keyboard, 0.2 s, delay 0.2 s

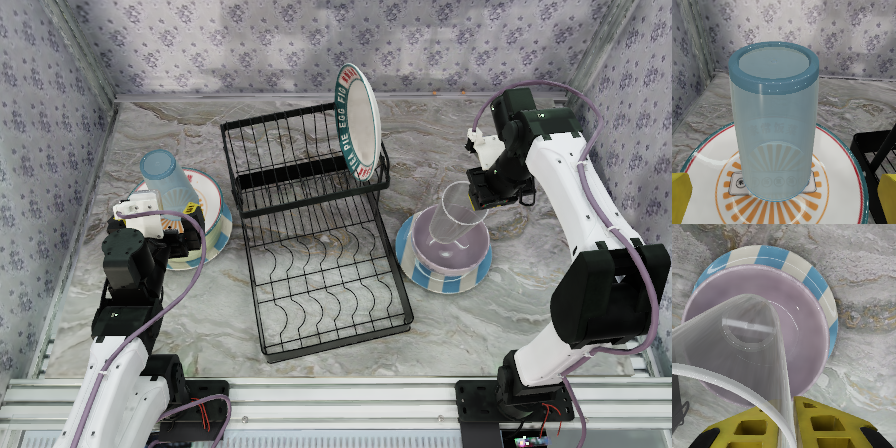R 260 764 497, -10 98 16, 97 6 25, 4. L -314 751 473, -7 25 97, 100 -2 8, 92. Camera 947, -1 86 51, 100 1 0

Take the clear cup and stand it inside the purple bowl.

R> f1 x4
